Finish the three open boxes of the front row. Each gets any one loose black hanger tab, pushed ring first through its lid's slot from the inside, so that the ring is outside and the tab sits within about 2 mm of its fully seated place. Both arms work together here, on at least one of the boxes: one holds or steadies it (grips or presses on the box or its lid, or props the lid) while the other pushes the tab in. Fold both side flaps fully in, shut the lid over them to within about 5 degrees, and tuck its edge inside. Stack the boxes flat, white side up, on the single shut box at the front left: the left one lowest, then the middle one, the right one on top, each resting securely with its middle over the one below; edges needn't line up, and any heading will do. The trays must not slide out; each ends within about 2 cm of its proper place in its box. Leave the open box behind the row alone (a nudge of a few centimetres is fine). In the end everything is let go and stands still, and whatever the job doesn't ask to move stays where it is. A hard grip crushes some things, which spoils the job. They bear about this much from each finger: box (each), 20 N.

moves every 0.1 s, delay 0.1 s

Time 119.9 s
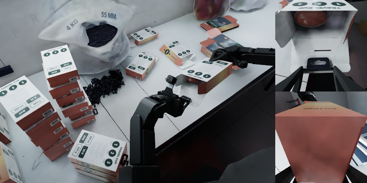C549 R577637402418494443487405529055e676606390 L543644362577540550562469428051e491647266

L503499501
hold
hold
hold
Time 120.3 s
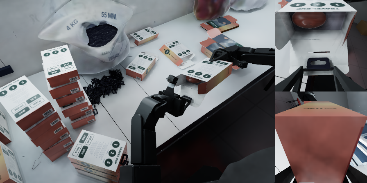C549 R577637402418494443487405529055e676606390 L544643362577539550562469428051e492647267

hold
L503500501499500501490
L505500503498501502490
L507497503499502502490
L506495505
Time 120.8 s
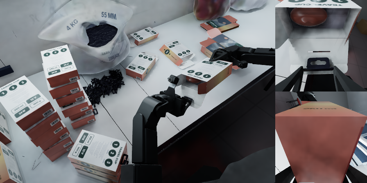C549 R577637402418494443487405529055e676606390 L545645363577542548562468428051e492648268

L505495505
L505496504
L504497505
L504497505
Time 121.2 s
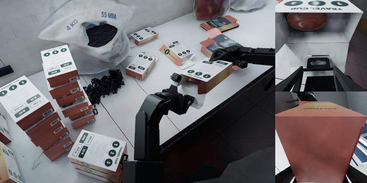C549 R577637402418494443487405529055e676606390 L547644364577542548562469428051e493648270

L504498505
L504498506
L503499506
L502498506
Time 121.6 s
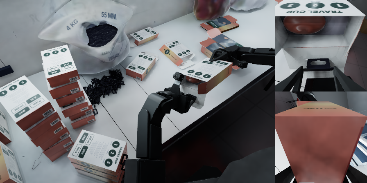C549 R577637402418494443487405529055e676606390 L550644366577542548562469428051e494649272

L502499506
L503499506
L503499505
L503500505501500499490
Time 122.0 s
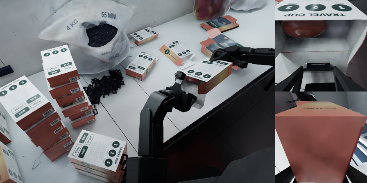C549 R577637402418494443487405529055e676606390 L551645367577542548562469428051e495649274

L503502505502499498490
L503503504
L504501503501499498490
L505502503
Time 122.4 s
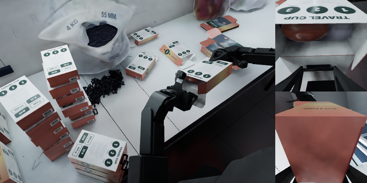C549 R577637402418494443487405529055e676606390 L552645369577541550562470428051e497650275

L506501503
L505501504
L504500502502500498490
L504499502503499496490
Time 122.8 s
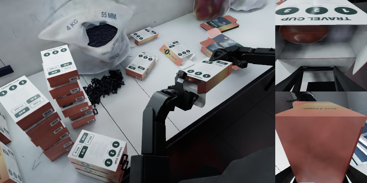C549 R577638403418494443487405529055e676606390 L553646370577540550563470428051e498651275

R499499498 L504499501503499495490
R499499497 L505499501504498495490
R499499497 L504499501502499496490
R499499497 L505498500
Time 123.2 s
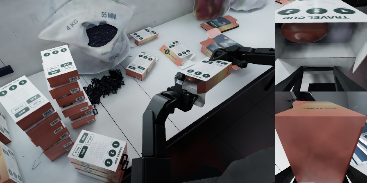C549 R577638403418495444486405529055e676606390 L553646371577534554563470429051e499652274

R499499497 L504498500
R499499497 L504497500
R499499497 L504497500
R499499497 L504497500
R499499497 L504497500
R499499497 L504498500
R499499497 L504498501501500499530
R499499497 L504498501501500499530
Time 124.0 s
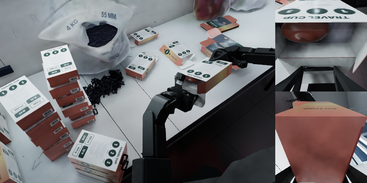C549 R577638403418495444486405529055e676606390 L553646371577534554563470429059e500652273

R499499497 L504498500501501499521
R499500496 L500500500500500500500
R499499496 L500500500
R499499497
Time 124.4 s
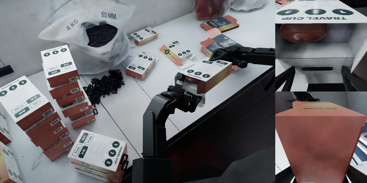C549 R578638403418495444486405529055e676606390 L554646371577534553563469428079e499652273

R499499497
R499499497 L493498493
R499499497 L485496487
R499499497 L476488490499501502500
L468480495498501505500
R501501502 L464473506499500507500
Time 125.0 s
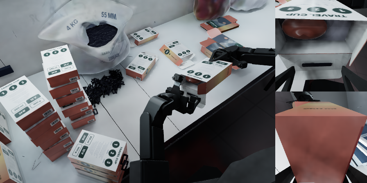C549 R577637402419494442487405529055e676607390 L549644368580535550560465428079e496650273

R502501502 L463470511500500507500
R502501502 L468484516500499505500
R502501502 L470499522500497503500
R502501502 L486507521498497501500
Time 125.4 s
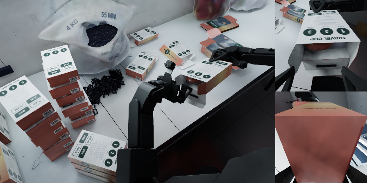C549 R577637402419494442487405529055e676607390 L540636373578539549561469427079e490644279

R501501502 L503504518
R501500502 L514496510
R501500502 L512496502
L506494491
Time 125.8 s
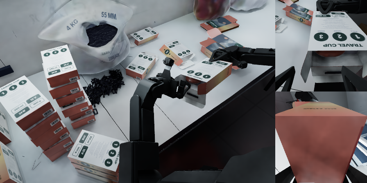C549 R577637402419494442487405529055e676607390 L543637378577539550562467429079e491644282

L507491483
L510491481
L510494482
L511497491
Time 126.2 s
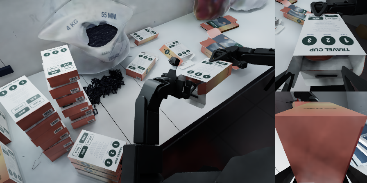C549 R577637402419494442487405529055e676607390 L548634374578538550562467429080e493646282

L513498498
L514499504
L516499506
L510499502
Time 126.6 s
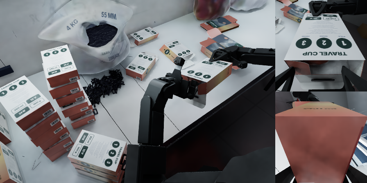C549 R577638402418494443486405529055e676606390 L551634376576540551564468430080e494647282

L506497499
R498500498 L493496485
R498500498 L481494473
R498499498 L479493465
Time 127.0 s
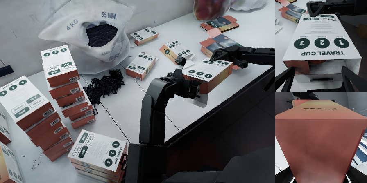C549 R578638403418495443486405529055e676606390 L551633372579537549561467428080e494647280

R498499498 L481494465500498503500
R499499497 L499494483
R499500498 L510497500
R499500498 L508501512
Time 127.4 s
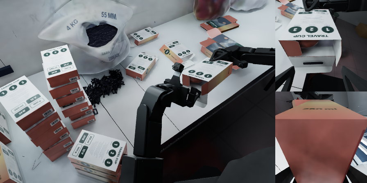C549 R578638402418495443486405529055e676606390 L548632365577539551563468430080e491646274

R499499499 L504502514
L495506518
L493507521
L501505519
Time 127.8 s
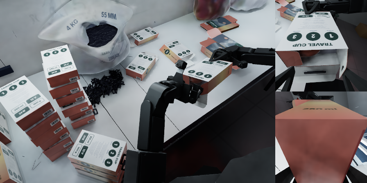C549 R577638402418494443486405529055e676606390 L551633371578539550562468428080e494647279

L506503516
L505501510
L503500507
L503499505
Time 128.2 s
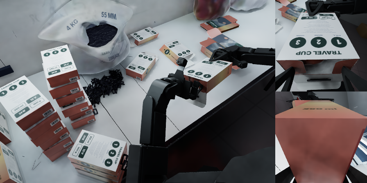C549 R577638403418495443486405529055e676606390 L552634374577540551563468429080e495647282

R500499498 L504498503
R499499498 L498502496502501499500
R499499498 L493507489503500498500
R499499498 L485512482503499497500
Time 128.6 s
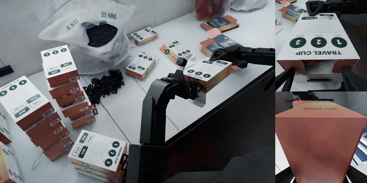C549 R577638403418494443486405529055e676606390 L552634374578536551562469428080e495648280

R499499498 L479518475502498498500
L476518478500496499500
L479512483501497500500
L489504491
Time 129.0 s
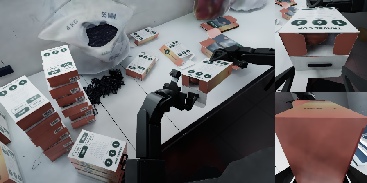C549 R577637402418494443487405529055e676606390 L548640367579531553561468428080e495649271

L491502496
L492501497
L492502497
L492502497
L492502497
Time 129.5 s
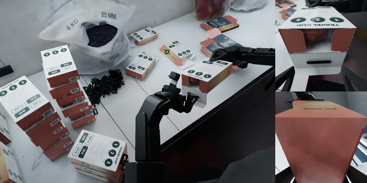C549 R577637402418494443487405529055e676606390 L547640366579531553562468428080e494649269

L494501497
L498500498
hold
hold
